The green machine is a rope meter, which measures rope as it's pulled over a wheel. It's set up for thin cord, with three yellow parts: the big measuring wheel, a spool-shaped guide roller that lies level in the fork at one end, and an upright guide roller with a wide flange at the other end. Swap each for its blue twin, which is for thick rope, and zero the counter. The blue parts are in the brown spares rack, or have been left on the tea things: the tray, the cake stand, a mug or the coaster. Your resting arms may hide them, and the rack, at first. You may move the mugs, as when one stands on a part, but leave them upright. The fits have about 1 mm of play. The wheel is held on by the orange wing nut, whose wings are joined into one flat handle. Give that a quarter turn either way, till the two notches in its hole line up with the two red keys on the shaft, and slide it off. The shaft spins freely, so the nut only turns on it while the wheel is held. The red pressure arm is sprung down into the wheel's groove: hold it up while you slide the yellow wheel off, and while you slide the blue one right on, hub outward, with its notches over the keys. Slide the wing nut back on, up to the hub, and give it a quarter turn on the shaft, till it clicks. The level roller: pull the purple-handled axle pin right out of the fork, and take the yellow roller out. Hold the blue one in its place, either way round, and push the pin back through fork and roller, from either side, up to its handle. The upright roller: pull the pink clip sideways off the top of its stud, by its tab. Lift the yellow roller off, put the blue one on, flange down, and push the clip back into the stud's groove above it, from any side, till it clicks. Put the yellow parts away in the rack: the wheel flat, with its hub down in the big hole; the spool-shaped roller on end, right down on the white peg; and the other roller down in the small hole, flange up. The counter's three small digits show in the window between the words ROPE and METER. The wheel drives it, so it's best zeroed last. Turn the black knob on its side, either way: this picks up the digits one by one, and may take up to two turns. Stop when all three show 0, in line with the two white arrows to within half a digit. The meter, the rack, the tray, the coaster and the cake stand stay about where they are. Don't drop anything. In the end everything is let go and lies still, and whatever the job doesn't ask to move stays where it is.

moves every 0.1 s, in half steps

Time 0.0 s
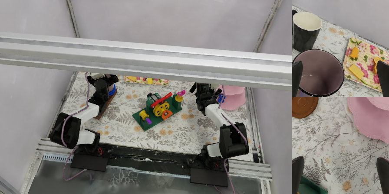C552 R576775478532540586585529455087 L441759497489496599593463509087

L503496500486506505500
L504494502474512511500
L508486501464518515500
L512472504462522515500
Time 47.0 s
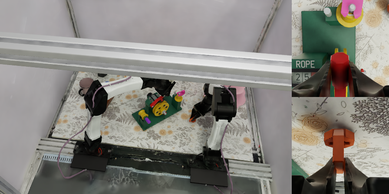C552 R563813453473596496554512417009 L528772471559571538554500416018

R522466431484530502491
R520468427482530503491
R519468426480530502491
R516470425478530503491
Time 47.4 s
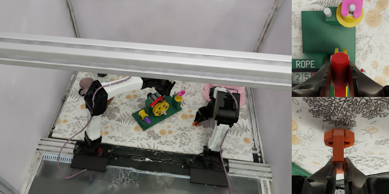C552 R568812446472596496541508409009 L528772471559571538554500416018

R514470426479528505491
R508472438482520503491
R506476442485518503491
R505478448487516502491
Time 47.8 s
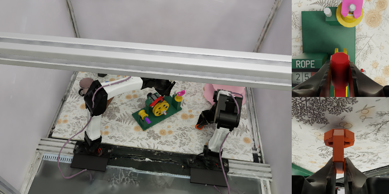C552 R570811441471596495530504405009 L527772471559571538554500416018

R504482451488514504491
R502486462490510502491
R496492471490504502491
R494494475492502503491
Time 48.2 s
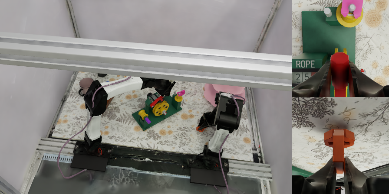C552 R571812438470595495526503403009 L527772471559571538554500416018

R494498477492500503491
R494500475491500504491
R493500476490500502491
R494500475490500502491
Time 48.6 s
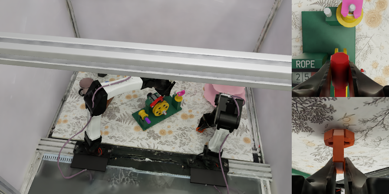C552 R571813438470595495526503403009 L527772471559571538554500416018

R494496475490500502491
R493494473488500504491
R493494473488500504491
R493494473488500504491
R493494473488500504491
R494494475490500502491
R493496476490500502491
R495494479492500503491
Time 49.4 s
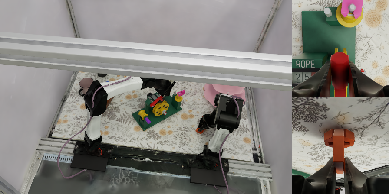C552 R571813436469595493526501403009 L527772471559571538554500416018

R496494488
R499494496
R502496503
R502496506
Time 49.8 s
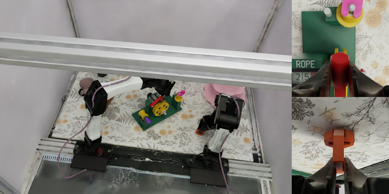C552 R570813434468594490526498403009 L527772471559571538554500416018

R503496508
R503496508
R502498506
R503496508
R502498506
R502498506
R502500506
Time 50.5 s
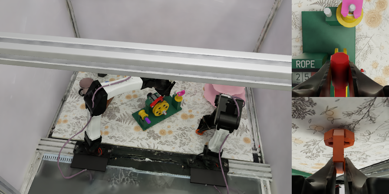C552 R570813434469595491525499403009 L527772471559571538554500416018

R501500504
R501500504
R502498499
R501498494
R501498494500500500521
R500500493500500500521
R499502491498500501520
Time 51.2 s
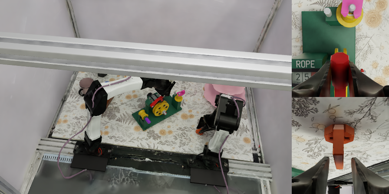C552 R571812435469595492525500403028 L527772471559571538554500416018

R499502491
R499502491
R498504490
R496504491
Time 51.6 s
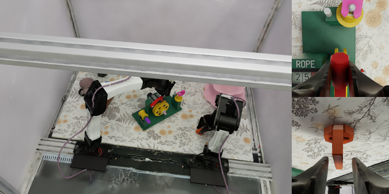C552 R571812434469595493525501403029 L527772471559571538554500416018

R495470482491498501500
R494436477490498502500
R494416487499492496500
R493410505515484490500
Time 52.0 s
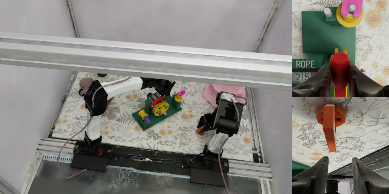C552 R570805433469595492526500403029 L527772471559571538554500416018

R488434501521474485500
R483458490522466479500
R482476485521464478500
R484484487524462476500
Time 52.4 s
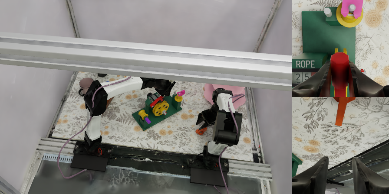C552 R568797432479598502541511410029 L527772471559571538554500416018

R484492487523464474505
R485496489523464474505
R485496496525464473505
R488496504528464473500
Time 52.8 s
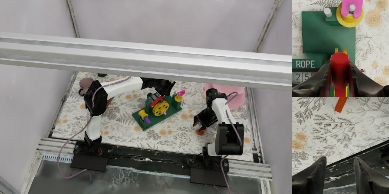C552 R564795429487599509558515420034 L527772471559571538554500416018

R487498509531464471500
R488498514531464471500
R487498516534466471500
R486496522534468471500
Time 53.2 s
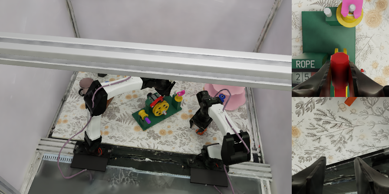C552 R560794427497597523577517438035 L527772471559571538554500416018

R484496523536468472500
R482494527536468472500
R482494530538470471505
R481492533539470472505
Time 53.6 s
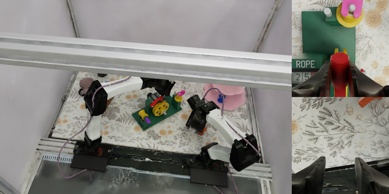C552 R557794426502593537590515459037 L527772471559571538554500416018

R478492535539472472505
R478490538540472474500
R474490540542472476500
R473490541543470475500
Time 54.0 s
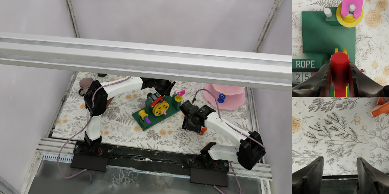C552 R553794427504587550597508478040 L527772471559571538554500416018

R470488541544470476500
R467486543544470476500
R465484544546470478505
R463484545546470478505
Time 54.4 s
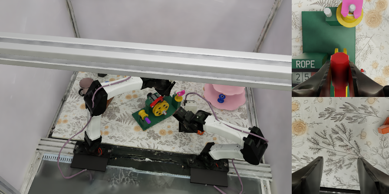C552 R548794429502577564600499498043 L527772471559571538554500416018

R461486545544468476505
R459486546544468476500
R456484545544466479500
R453484545544466479500
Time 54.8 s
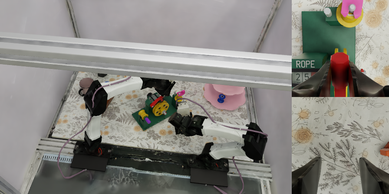C552 R545795432498568574598488514046 L527772471559571538554500416018

R451482545545466481500
R446478545545466481500
R443478545546466482500
R441478544545464483500
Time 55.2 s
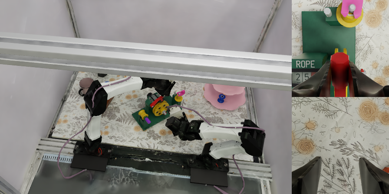C552 R539797436489556582590469532046 L527772471559571538554500416018

R441478544545464483500
R438474544544464486500
R435472546544464486500
R433472547544462489500
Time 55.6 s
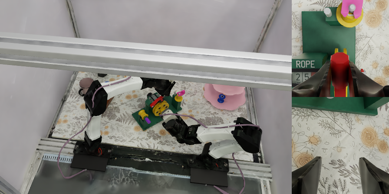C552 R534799440480545587577452543046 L527772471559571538554500416018

R432470550540468494500
R432466550534472503500
R436462548527478510500
R441462541523482516500
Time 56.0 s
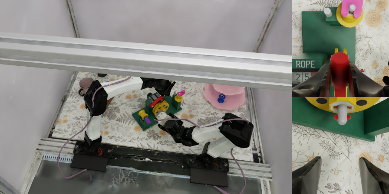C552 R528799446472538588567442546046 L527772471559571538554500416018

R454464528519486516500
R462474522513490515500
R471480521509494513500
R476488522506498513500
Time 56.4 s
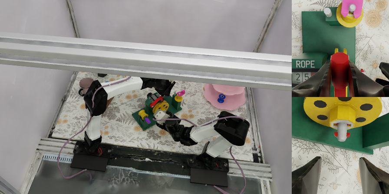C552 R525798449468534588565440546046 L527772471559571538554500416018

R476492522505498511500
R474488523504498512500
R473484521505498514500
R474478518506498515500
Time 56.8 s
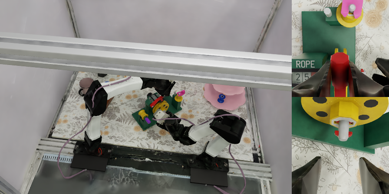C552 R526801450469536588564440547046 L527772471559571538554500416018

R469472515509498516500
R470470513509498516500
R470472513509498516500
R472472512506498515500
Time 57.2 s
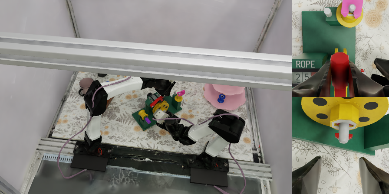C552 R525801451469535588565440547046 L527772471559571538554500416018

R474474511506498515500
R477474509506500513500
R485482506504500509500
R494492502
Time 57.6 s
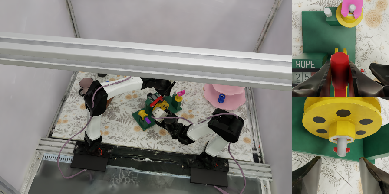C552 R522798452466531589568442546046 L527772471559571538554500416018

hold
hold
hold
hold
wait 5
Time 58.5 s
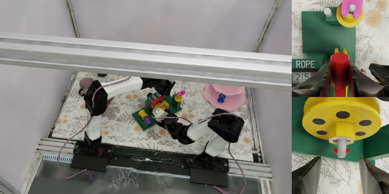C552 R522797452466531589568443546046 L527772471559571538554500416018

hold
R493502515501500504500
R486504525501498512500
R484504526501498512500
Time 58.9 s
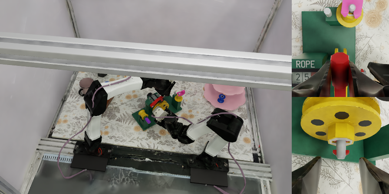C552 R522798453466531589569443545046 L527772471559571538554500416018

R481504528501498512500
R476496529502496510500
R477496531503496508500
R482500527502498506500
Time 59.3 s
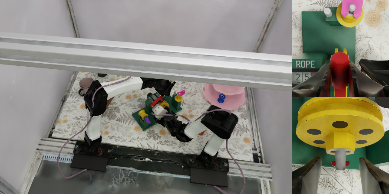C552 R521800457466531589571446545046 L527772471559571538554500416018

R483502521
R485504520
R488502518503498500500
R490502517
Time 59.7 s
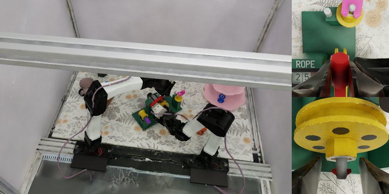C552 R521801460467531589571446545046 L527772471559571538554500416018

R490500517
R492500516
R492500513
R491498509
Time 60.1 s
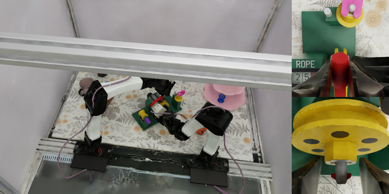C552 R520802461467531589572447545046 L527772471559571538554500416018

R490496507
R492496506
R492496506
R495498506
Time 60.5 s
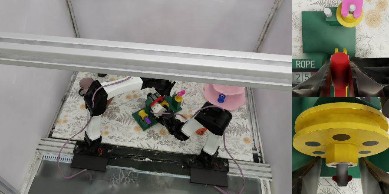C552 R520801461466530589571446545046 L527772471559571538554500416018

R496496505
R498498504500500500460
R498498501499500498460
R500500500499500498465
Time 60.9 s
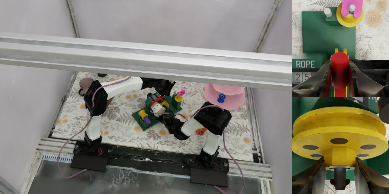C552 R520801462466529589571446545032 L527772471559571538554500416018

R499502498497500500468
R499502498497500500468
R499500498497500500468
hold
hold
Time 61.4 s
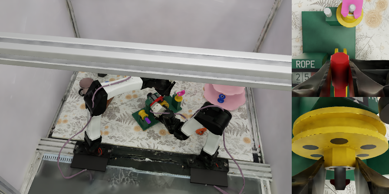C552 R520801462466530589571445545032 L527772471559571538554500416018

hold
hold
hold
hold
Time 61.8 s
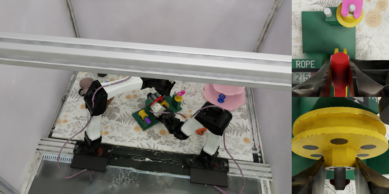C552 R520801462467531589570445545032 L527772471559571538554500416018

hold
hold
R503500493
R504500488
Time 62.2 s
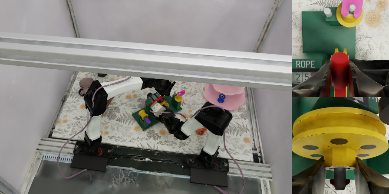C552 R520801462467531589571446545032 L527772471559571538554500416018

R504500488
R508500484
R511498480
R511500480
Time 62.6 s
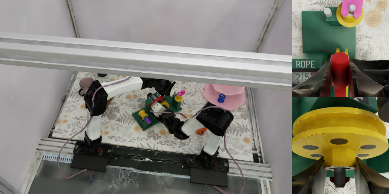C552 R520801461467532589571446546032 L527772471559571538554500416018

R510500483
R508500487
R508500487
R508500487
R508500487
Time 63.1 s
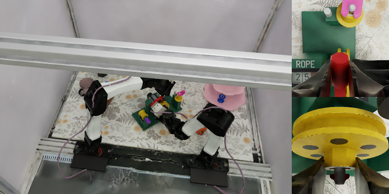C552 R521801460467532589571446546032 L527772471559571538554500416018

R506500488
R503500493
hold
hold
